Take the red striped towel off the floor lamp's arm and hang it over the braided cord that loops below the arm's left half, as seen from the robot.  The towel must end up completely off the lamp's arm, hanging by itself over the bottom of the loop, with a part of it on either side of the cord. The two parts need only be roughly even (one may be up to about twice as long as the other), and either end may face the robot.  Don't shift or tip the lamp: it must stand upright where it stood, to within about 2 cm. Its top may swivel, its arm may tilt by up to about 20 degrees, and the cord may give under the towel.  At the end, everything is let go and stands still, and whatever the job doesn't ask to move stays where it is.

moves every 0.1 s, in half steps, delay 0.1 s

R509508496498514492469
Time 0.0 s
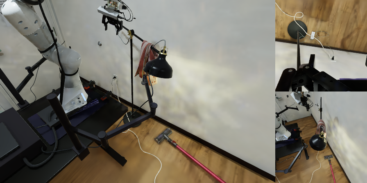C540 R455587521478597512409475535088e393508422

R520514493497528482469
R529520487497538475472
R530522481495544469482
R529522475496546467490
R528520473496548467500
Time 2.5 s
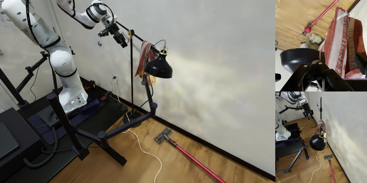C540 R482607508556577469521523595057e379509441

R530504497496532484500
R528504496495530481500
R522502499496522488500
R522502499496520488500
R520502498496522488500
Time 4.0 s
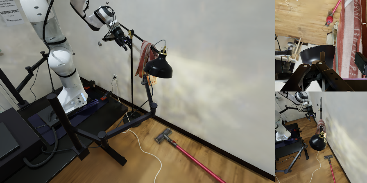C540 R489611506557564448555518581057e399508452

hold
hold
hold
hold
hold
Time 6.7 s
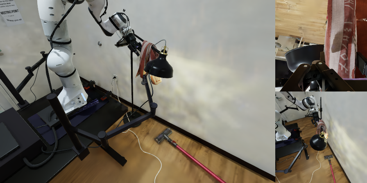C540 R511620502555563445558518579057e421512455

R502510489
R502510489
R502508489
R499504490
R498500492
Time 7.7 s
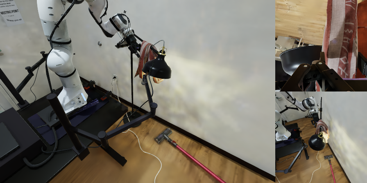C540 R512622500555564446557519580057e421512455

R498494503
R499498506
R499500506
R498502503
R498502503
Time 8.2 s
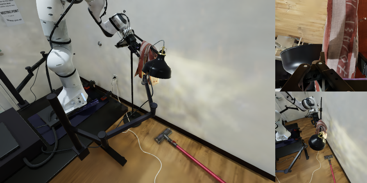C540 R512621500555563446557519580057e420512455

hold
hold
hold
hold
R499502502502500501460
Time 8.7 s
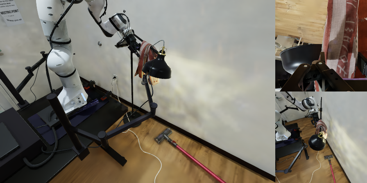C540 R512621501556563446557519580057e420512455

R499502502502500501460
R500502500500500500460
R499500497500502500460
R499500497500502500460
R499500497500502500460
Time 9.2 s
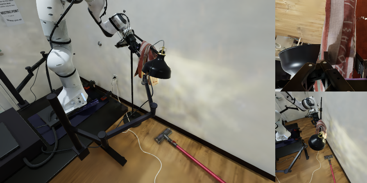C540 R512621501556563446556519581045e420512455

hold
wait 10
R481490489
R463480480
R453454474
R451430473
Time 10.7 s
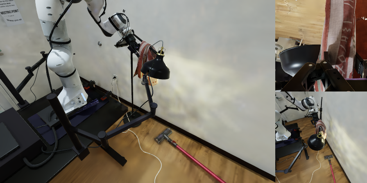C540 R509621500554564445558519579045e417511454

R466394482498494496490
R480366486496492495490
R499344495496492495490
R511328502493490496490
R514330515497492498490
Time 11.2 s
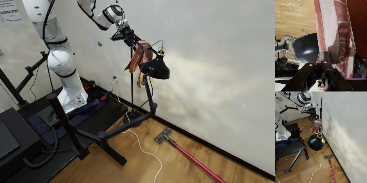C540 R505604498553565445559518579044e403508451

R515340525497494501490
R518338525496496500460
R517328526497496498461
R510330527498494499463
R505338522499494502463
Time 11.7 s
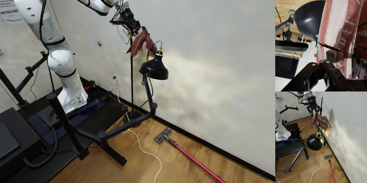C540 R507579499554564445559518579037e395507448

R503346518499496502463
R504348516
R504350516
R506350517
R509350517
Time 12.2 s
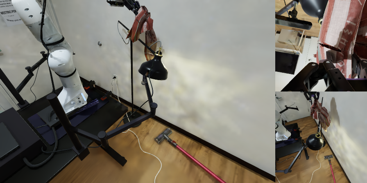C540 R506547501556563446558517580037e392507447

R511352521
R515354521
R521354524
R525352524
R527352525
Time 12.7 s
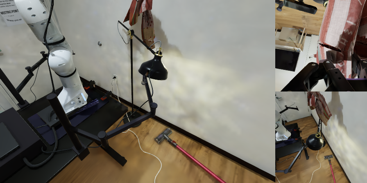C540 R504520502556563446558517580037e396508449

R530398525
R532444521
R534482518
R532494512
R525494508
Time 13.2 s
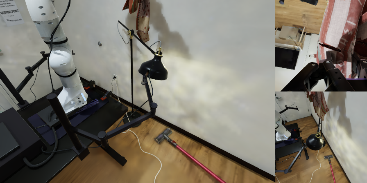C540 R504505504555564447557518580037e406509453

R522492506
R516492505
R511496504
R506498501
hold
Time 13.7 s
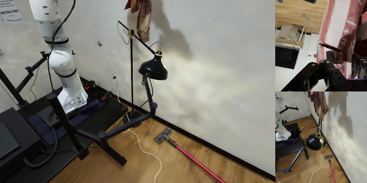C540 R507504505555564446557518580037e409510455

hold
R497498498
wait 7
R472486500496496502490
R445472502494490506490
R424460506493486508490
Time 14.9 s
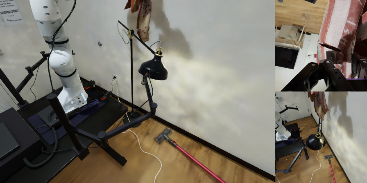C540 R507504505555564446556519580037e409510455

R436466506497488505490
R433470511496484507490
R431476514496478511490
R435484515496478511490
R425490520493472515490
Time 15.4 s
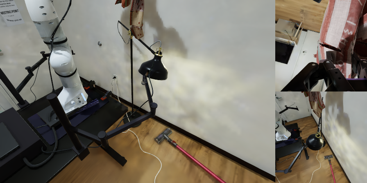C540 R493496506559563449547525585037e402509453

R416496524491464515490
R436504518491472511490
R434506521489468510490
R436510525489462510490
R430514531486454512490
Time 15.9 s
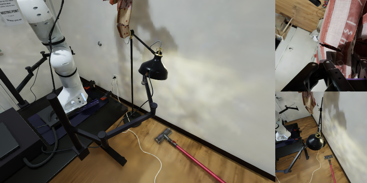C540 R479493510563565457528533590037e394508450

R423514531486452512490
R422522533482452510490
R427530536480452509490
R438544537477454507490
R446556540475454506490
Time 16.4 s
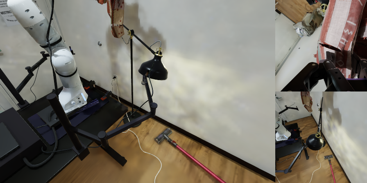C540 R464495517569565469498545589037e384508443

R452566541473454507490
R454570542471456506490
R454572542470456503490
R454572542472456504490
R451572543472454504490
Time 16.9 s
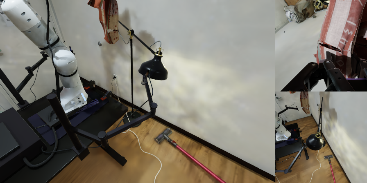C540 R454503525574563475475559577037e378509438

R449570542471454506490
R449568542472454504490
R451568543472456504490
R453570544473456502490
R456572546472456500490
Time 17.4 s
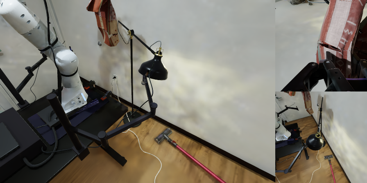C540 R444514533579560484456572553037e375510432

R460576548473456495490
R464576548474456489490
R468576549473458484490
R471574548474458477490
R473574549475458476490
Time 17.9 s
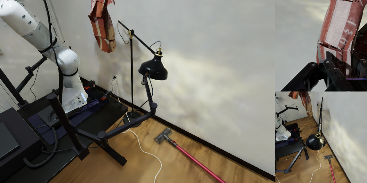C540 R436527542583556495447581525037e374510428

R473574549475456476490
R473572549475456476490
R471572548474458477490
R471570548474458477490
R470572550476458478490
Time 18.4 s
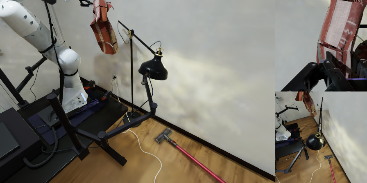C540 R430541552590544509457590497036e373511426

R471572552477456477490
R471576552477456477490
R475578553478458475490
R478582552480458474490
R483584552481460473490
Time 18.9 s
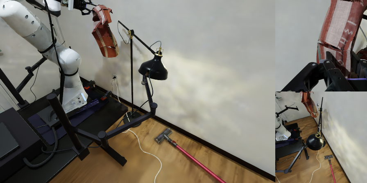C540 R425554562591530528479593470036e373511426

R485586552486460473490
R487586553489460472490
R490588552491460472490
R492590551491462472490
R492592551492462474490
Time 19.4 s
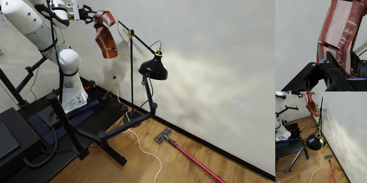C540 R422567571586514549510590457036e375510431

R494594552491462476490
R497596552491460476490
R502596548492462479490
R506590541494468483490
R508580533497474486490
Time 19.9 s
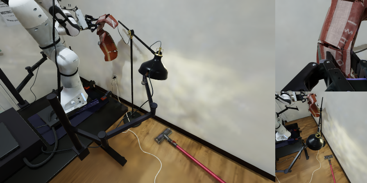C540 R422582580573501568540581456036e380509441

R507568527500478493490
R505558522500482496490
R505548515501486498490
R505540510503488499490
R505536508503490502490
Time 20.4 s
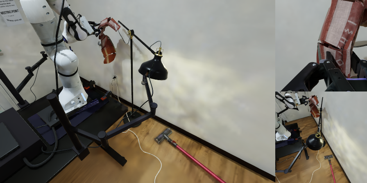C540 R424591585563496577554574460036e389508451

R506532506503490502490
R507532504503492502490
R507530504502492504490
R508528502502494504490
R507522500503496507490
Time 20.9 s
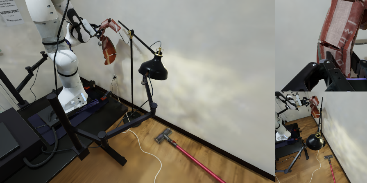C540 R424594587559494581559571463036e393509455

R507518497503498507490
R505514496502500508490
R506512494502500508490
R506510494502500508490
R506510494502500508490
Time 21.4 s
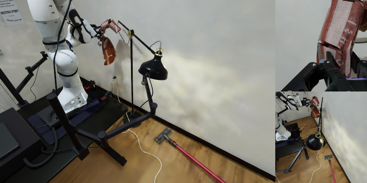C540 R424596587557494582560571463036e395509457

R505510496503500507490
R505508496501500505490
R501506498
hold
hold
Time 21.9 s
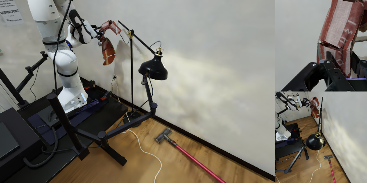C540 R425597587558494581558573464036e396509457

hold
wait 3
R515524502501498494490
R530550504501498487490
R539564505502498485490
R556580508500502484490
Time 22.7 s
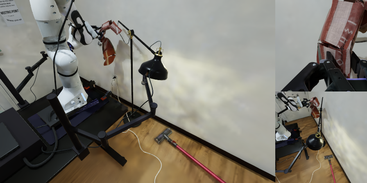C540 R426599587556491583561572466036e399510460

R563582515500502481490
R552562515500504484490
R556554524499504486490
R558544532500504488490
R566534542500504493490e542538546
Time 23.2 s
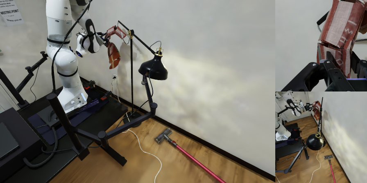C540 R436611587554486583567567468036e415517472

R574530544498504499490e530532539
R574522540500504507490
R570516535501500517490
R550510525501500517490
R550504514501500522490e490492494
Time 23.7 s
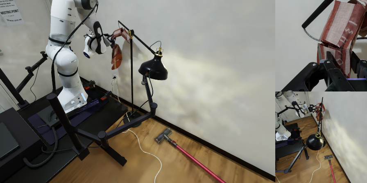C540 R449616593556487582565569467035e421521476

R548500505502500524490e482486487
R548494501502500527490
R532488501502500520490
R527484498501500517490
R524486496500500516490
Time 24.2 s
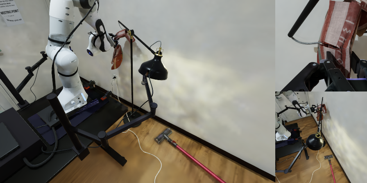C540 R457617594557494582554578468035e421520475

R526488492500502516490
R528488491500502516490
R529488490499502513490
R529490490499502513490e477484484
R529490490499502513490e477486484
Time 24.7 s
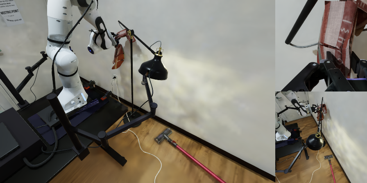C540 R460616593557499582547583469035e419518472

R521490492498502511490
R513490494499502506490
R508492495
R508494495
R507496497
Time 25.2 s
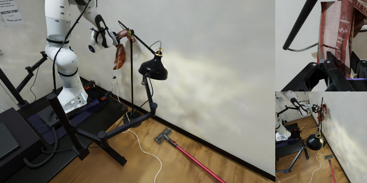C540 R463615592557501582543585469035e417517471

R507496497
R507496497
R507496497
R504498498
hold
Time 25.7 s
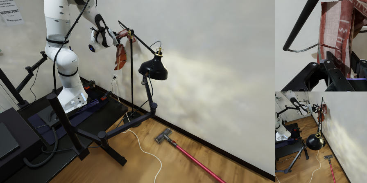C540 R463615592557502582543585468035e417517470

hold
hold
hold
hold
hold
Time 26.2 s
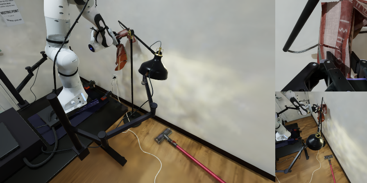C540 R463615592557502582542585468035e416516470

hold
hold
hold
hold
hold
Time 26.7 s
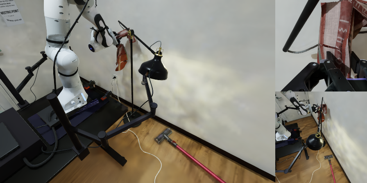C540 R463615592558502582542585468035e416516470

hold
hold
hold
hold
hold
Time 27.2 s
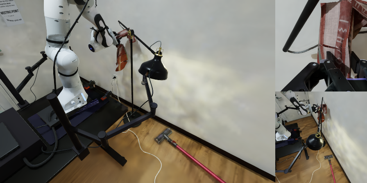C540 R463615592558502582542585468035e416516470

hold
hold
hold
hold
hold
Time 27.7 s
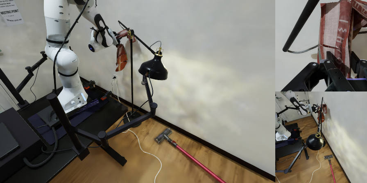C540 R463615592558502582542585468035e416516470

hold
hold
hold
hold
hold
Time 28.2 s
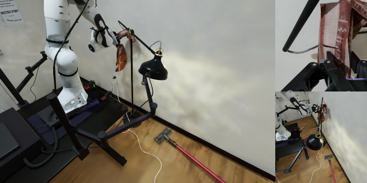C540 R463615592558502582542585468035e416516470

hold
hold
hold
hold
hold
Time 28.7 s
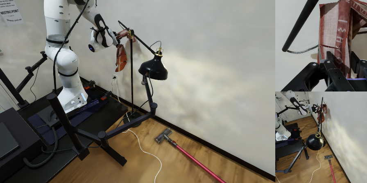C540 R464615592558502582542585468035e416517470

hold
hold
hold
hold
hold
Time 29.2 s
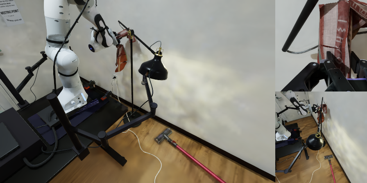C540 R464615592558502582542585468035e417517470

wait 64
R503488502508500507490
R506478506514500511490
R511468509519500519490
R515462509524500522490
R520462510523498523490
R522462511522496525490
R522462511520494526490
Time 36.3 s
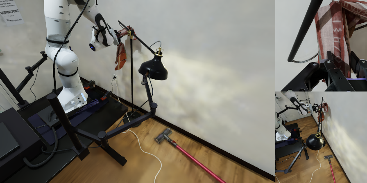C540 R466612593559500581534591475034e417517470

R523464512517492526490
R515468509514494520490
R509472505509494512490
R501478503505494508490
R496482500504494505490
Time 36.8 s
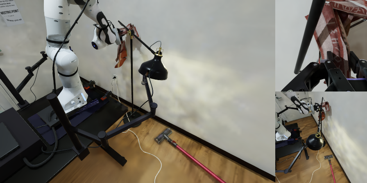C540 R470608595558500582523596484033e417516469

R493482500504494505490
R494482499502496504490
R496482500
R496486500
R497492498
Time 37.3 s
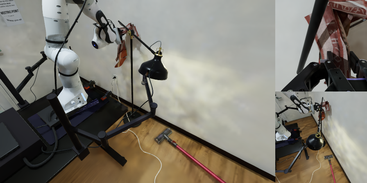C540 R470607595557500582521597485033e415516469

hold
R497504498
R497506498
R498506499
R499504497
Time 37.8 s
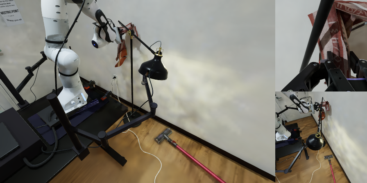C540 R470606595556500583521597485033e414515468

hold
hold
hold
hold
hold
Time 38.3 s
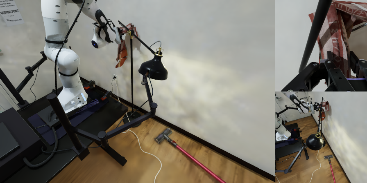C540 R470606595556500583521597485033e414515468

hold
hold
hold
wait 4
R498498492496500511490
R494496483489500522490
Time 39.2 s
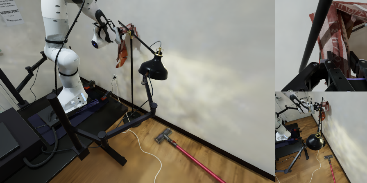C540 R470606595556500583521597485033e414515468

R490492473484500535490
R492484467481500540490
R497480475486502531490
R497480475488504532490
R494484475486504536490
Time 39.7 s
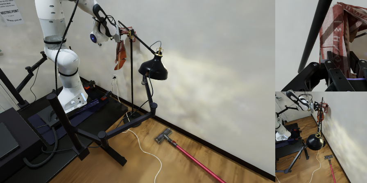C540 R468606591553516583506597477033e410512462

R492488474483504541490
R495482474481504543490
R498484480486504531490
R500490488490504520490
R500498496495504513490
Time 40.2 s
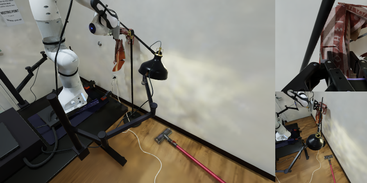C540 R467603587548534581487594468033e406510457

R499504497497504510490
R500504500498504508490
R500502500498504508490
R500502500497502505490
hold
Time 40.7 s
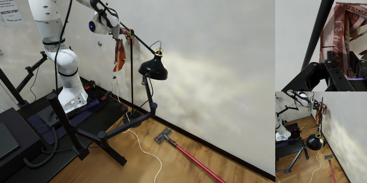C540 R467603587548536580483593468033e406510456

hold
hold
hold
hold
hold
